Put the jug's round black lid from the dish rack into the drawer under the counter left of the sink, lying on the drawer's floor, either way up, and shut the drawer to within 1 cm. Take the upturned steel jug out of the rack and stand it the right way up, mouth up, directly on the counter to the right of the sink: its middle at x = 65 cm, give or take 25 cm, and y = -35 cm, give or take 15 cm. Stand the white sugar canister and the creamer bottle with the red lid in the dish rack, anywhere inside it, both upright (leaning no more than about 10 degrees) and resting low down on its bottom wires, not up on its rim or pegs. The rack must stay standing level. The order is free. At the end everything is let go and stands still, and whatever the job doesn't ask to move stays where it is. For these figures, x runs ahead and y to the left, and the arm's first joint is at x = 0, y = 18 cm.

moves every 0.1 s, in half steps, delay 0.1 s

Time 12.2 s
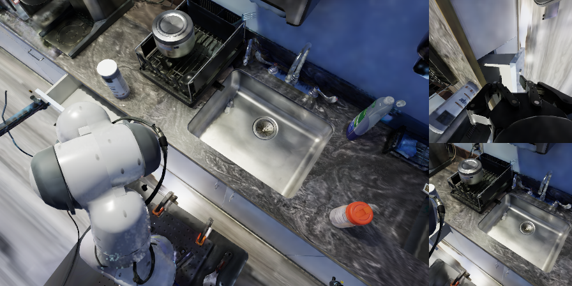C569 R387756349507585552433542439052e448614281

R629426519477538517500
R606442513484530509500
R586450510490526503500
R575454506494524500500
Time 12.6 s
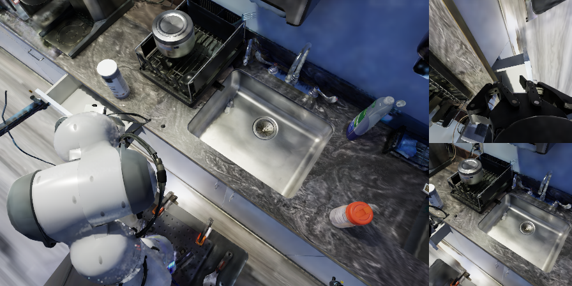C569 R401745355502592539417523449052e447607266

R581436518491534501500
R580408537496544501500
R577382553500554500500e420488399
R566360564503562499500e433492410
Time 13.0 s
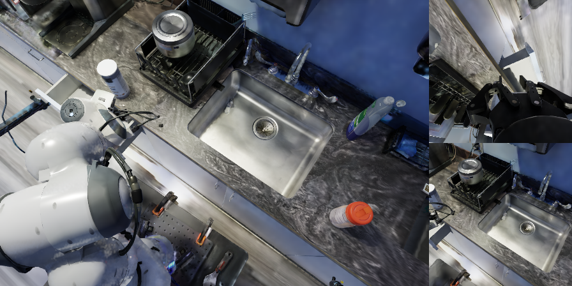C569 R407736362501593535408515463052e439605257

R551350570503562497500
R550364569504562499500
R554382568503564503500
R575412574505566508500
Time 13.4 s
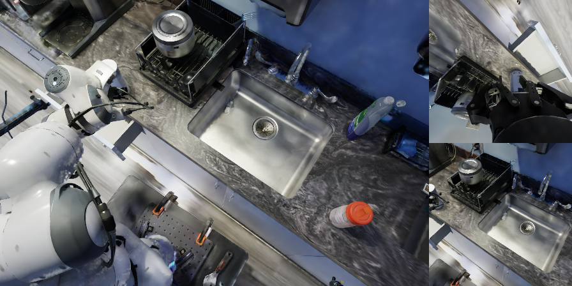C569 R413712376509591540401513493052e433604248

R592434582507564509500
R608460590511562510500
R614478596512560513500
R607508604508548513500
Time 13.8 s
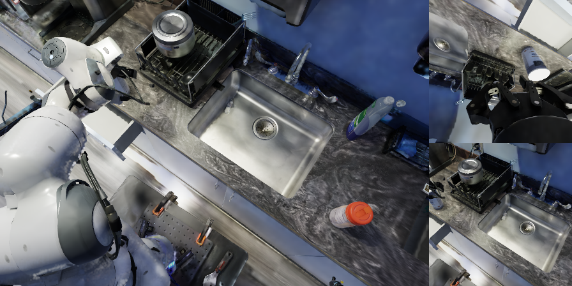C569 R425698390517587546403507524052e436604252

R597530614502536511500
R573546603497524509500
R558554593493514508500
R536548560492510505500
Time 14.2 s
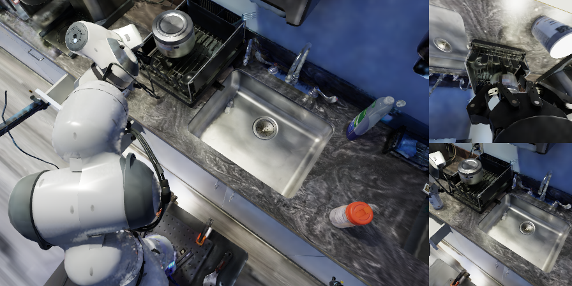C569 R438698406521584549408500539052e451607265

R519536530490508503500
R511522506492506499500
R509512493491506495500
R513508488492506493500
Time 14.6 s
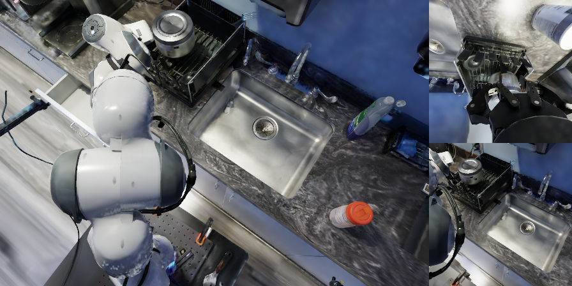C569 R440702413517586548409495540052e460612274

R516508486492506493500
R515508488494506494500
R512508491495504496500
R506506494
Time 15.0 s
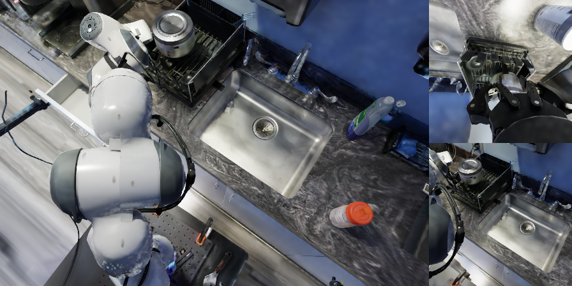C569 R441703412520587546409499542052e459612274

R503504497
hold
hold
hold
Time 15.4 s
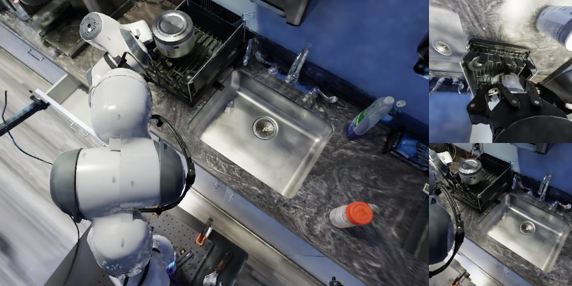C569 R442703412521587545410500543052e460612275

R504522512500498500500
R510544525
R517566536502496501500
R517580547
R514580550501494504500
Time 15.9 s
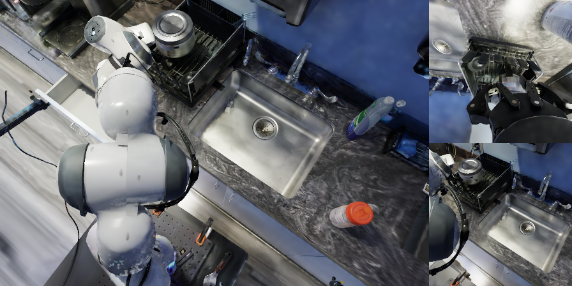C569 R444708414523586544410502543052e462615278

R509576552502494507500
R502562547502494505500
R500550542504496506500
R495530532504496506500
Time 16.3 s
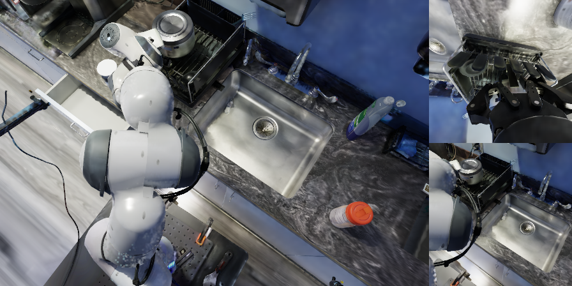C569 R448720419523587544409503542052e466621286

R492512523505496504500
R492500516505498504500
R491494512506498502500
R492494510
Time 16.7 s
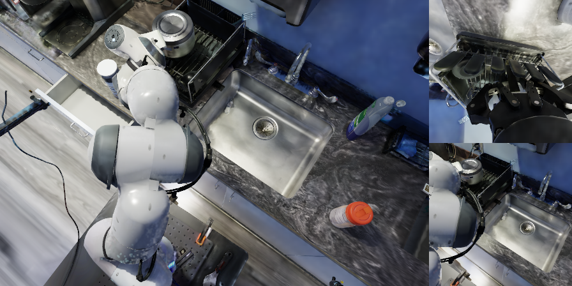C569 R448723421522587544409502541052e467624289

R493496508
R494498504
hold
hold
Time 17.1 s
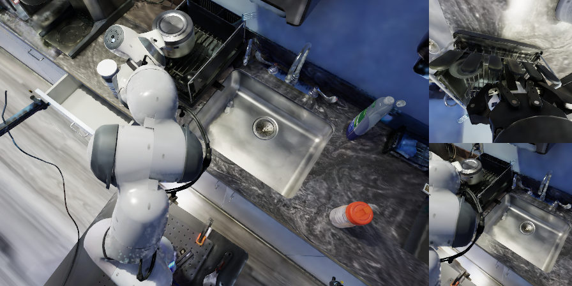C569 R447723422521587546409500541052e467624289

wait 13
R503498499
R503498499
hold
hold
hold
hold
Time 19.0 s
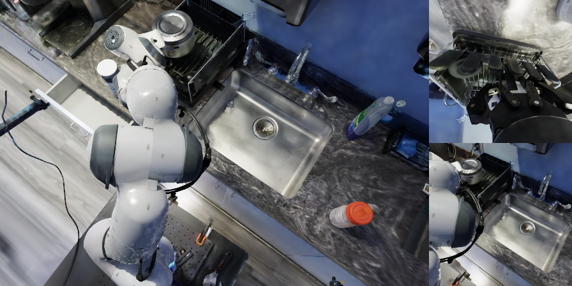C569 R447723422521586546409500540052e467624289

R500500500499500502460
R500500500499500502460
R500500500499500502460
R500500500499500502461
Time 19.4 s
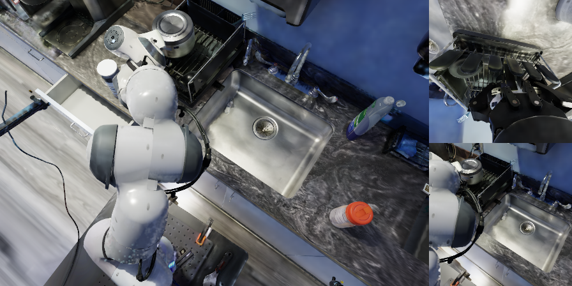C569 R447723422521586546409500540034e467624289

R500500500499500502471
R500500500499500502476
R498500499499500502476
R498500499499500502476
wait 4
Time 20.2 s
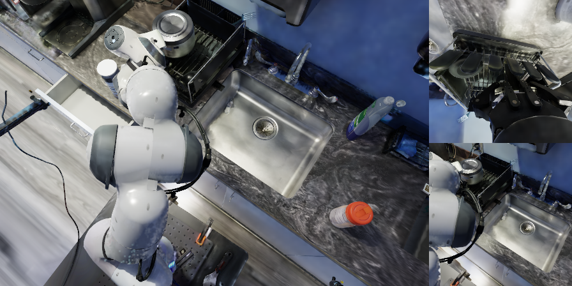C569 R447723422520586546409500541024e467624289

hold
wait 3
R504480506
R510460512
R516440521499502497490
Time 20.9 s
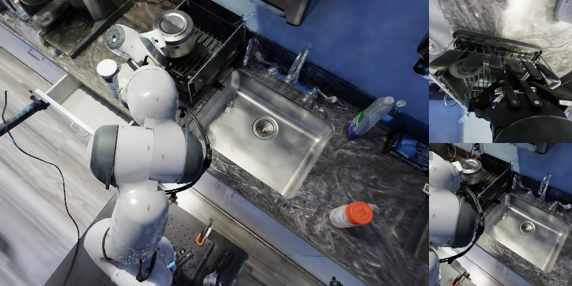C569 R447722422519587546409499541024e467623289

R520424526
R525410532502504494490
R528404534503506492490
R531406532503506492490
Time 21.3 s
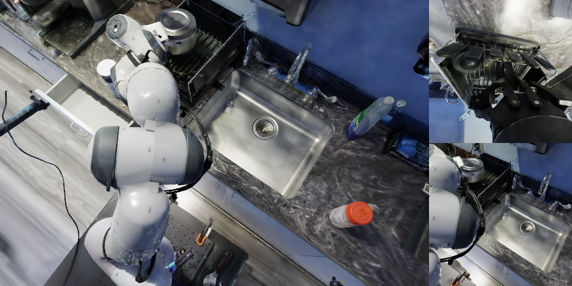C569 R449714425518588545409498542024e467623288

R533412531503506492490
R538420531502506494490
R540430529500506494490
R541440528500506494490
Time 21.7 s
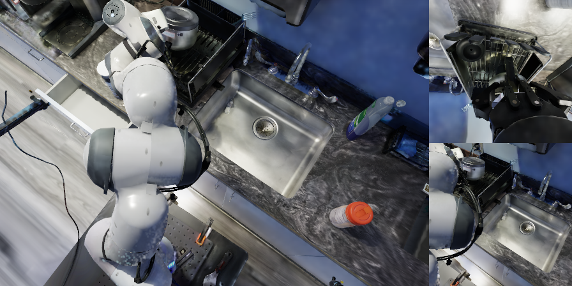C569 R450706428519587545410497543024e467622287

R541448528500504494490
R540454525500504494490
R542458526500504494490
R544460526500504494490
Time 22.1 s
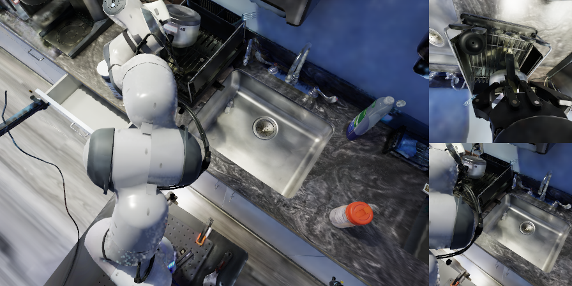C569 R453700430519587545410498543024e467622287

R544462526499504496490
R546462527499504496490
R546464527
R550460527
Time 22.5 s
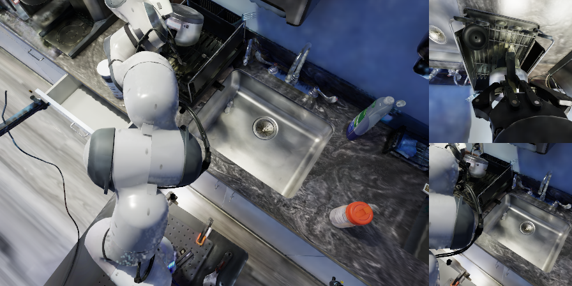C569 R456696431520587545410498544024e467622287

R551456525
R553438517
R552420508
R549404499
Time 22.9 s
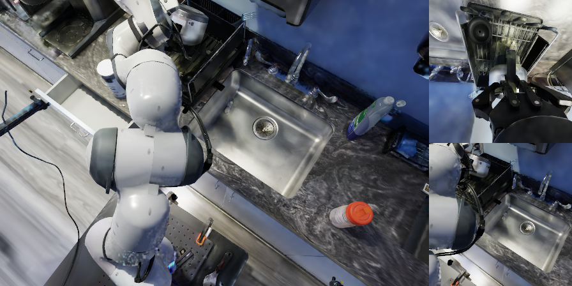C569 R462691433520587545410498544024e468622287

R546392489
R542380466499496496490
R544374450498490493490
R549368430498484493490
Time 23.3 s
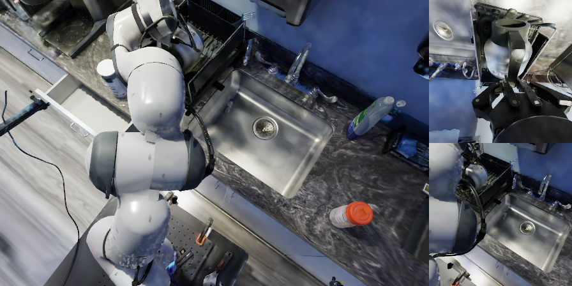C569 R467681431518588544410497543024e468620283

R551372412499480491490
R548390409497482490490
R542408413498484489490
R531436439498490489490
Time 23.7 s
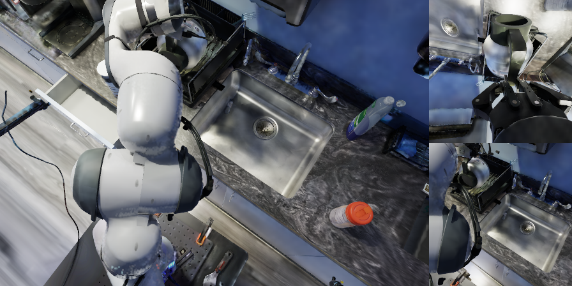C569 R472666421511589545406495533024e467613273

R520454463500496489490
R512466483502500490490
R509468493503500492490
R509464499505500493490
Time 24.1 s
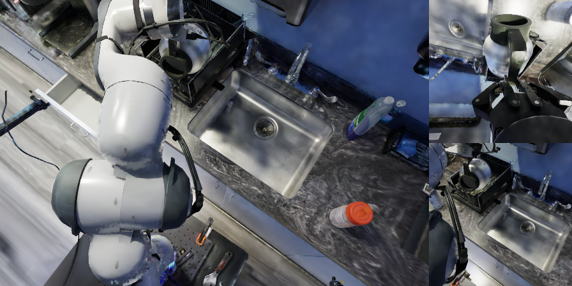C569 R474664415512590543405498530024e463609267

R513460500505502493490
R513462500504502495490
R509468503
R505480504
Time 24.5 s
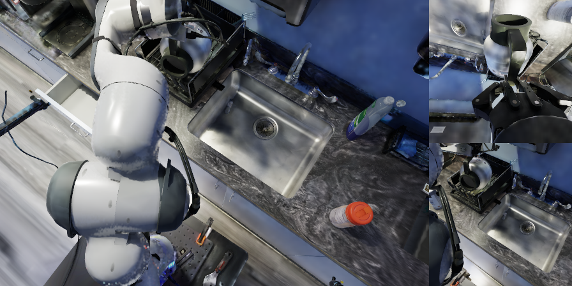C569 R475661414514589544405500530024e462609266

R503492503e495500502
Re497500503
R500504500
R497504501
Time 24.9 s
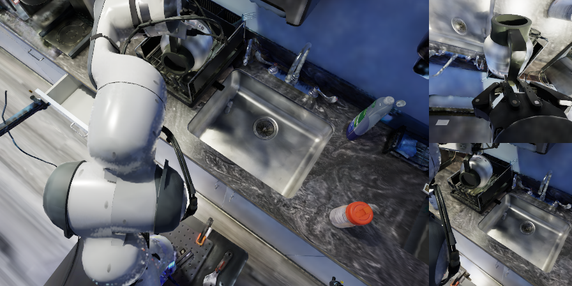C569 R476659414514588545405500531024e461609266

R497502501
hold
hold
hold
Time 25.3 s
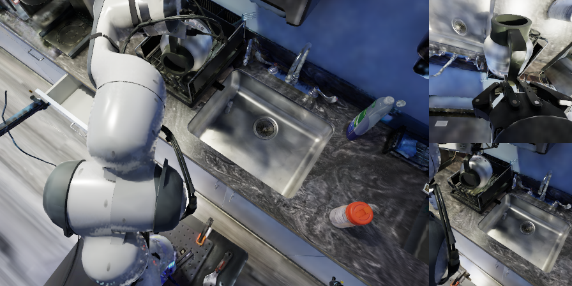C569 R475659415514589544405500531024e461609266

hold
R521502476496492501490
R542502454489486502490
R577504417480476501490
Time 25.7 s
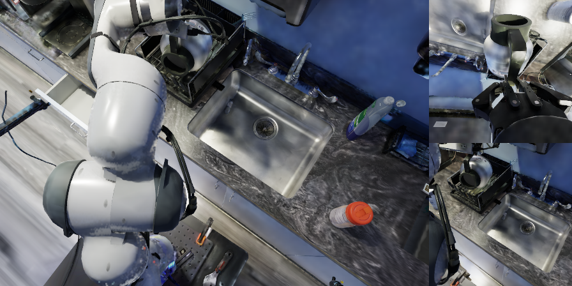C569 R476659414512589544404499528024e460608266

R604504389472470501490
R617506370468464499490
R620510361468462499490
R621514365468460499490
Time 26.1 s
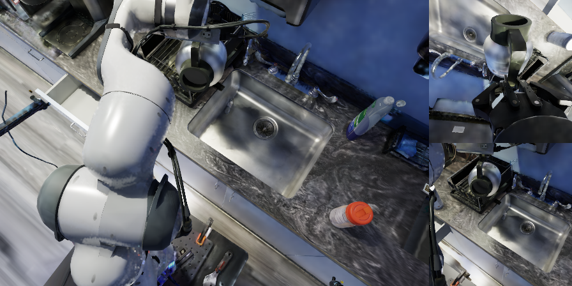C569 R491660398504595532401500512024e460607261

R624518368469458497490
R630526377472454496490
R632534382474452495490
R636538388476452496490
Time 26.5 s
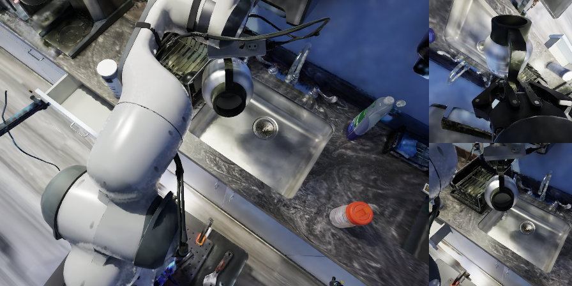C569 R511662378500599517401502489024e461606258

R639542391475450493490
R643546392475450493490
R644546395475448493490e553516500
R648546396476450491490e555518501
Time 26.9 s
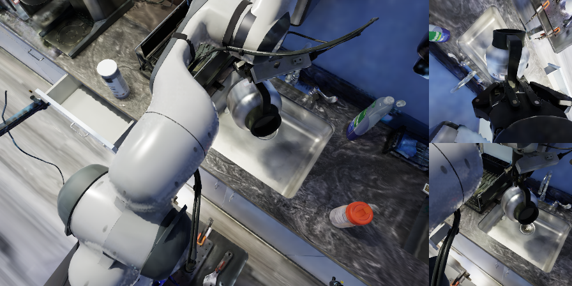C569 R531667361501600505407502464024e466607257

R651546399476450489490
R652546408476454485490
R656546416476456483490
R662546422477460481490
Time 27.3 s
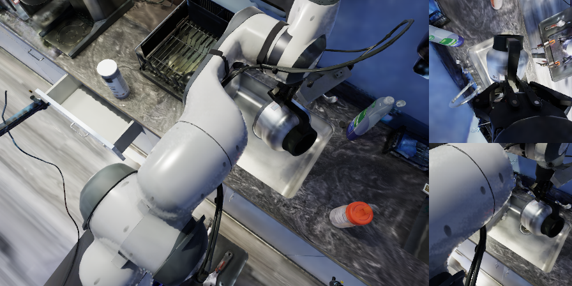C569 R553673345507600494419502441024e473609256

R669544431478460477490
R675546438481462476490
R679546441482462474490
R678546443482462474490
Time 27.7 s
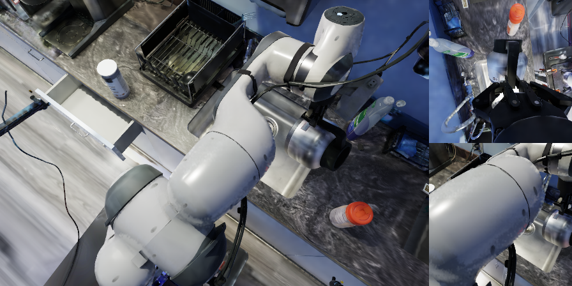C569 R577678332519597485432502427024e481613255

R678546443482460474490
R677546445482460474490
R677546447482462474490e563544502
R678548449482466472490e568552505
